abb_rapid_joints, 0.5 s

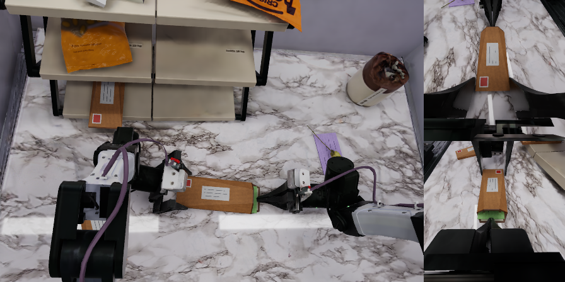R joints 18 118 41 42 -63 -33, 312 -49 18, 7 96 -25, 100 -8 0, 0. L joints -3 125 69 -44 71 100, 330 143 18, -11 -94 -32, -99 11 0, 80. Camera 144 210 858, 35 -15 -92, -3 -99 15
T_ROB_R: MoveAbsJ [18.2,117.6,40.7,41.8,-63.2,-32.8], vmax, fine, tool0;
T_ROB_R: g_MoveTo 0.0;
T_ROB_L: MoveAbsJ [-2.9,124.7,69.3,-43.6,71.4,99.6], vmax, fine, tool0;
T_ROB_L: g_MoveTo 79.6;

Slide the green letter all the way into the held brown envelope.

T_ROB_R: MoveAbsJ [21.7,120.5,42.1,50.4,-60.0,-26.2], vmax, fine, tool0;
T_ROB_L: MoveAbsJ [-3.2,123.7,69.3,-42.9,69.4,98.0], vmax, fine, tool0;
T_ROB_L: g_MoveTo 66.7;
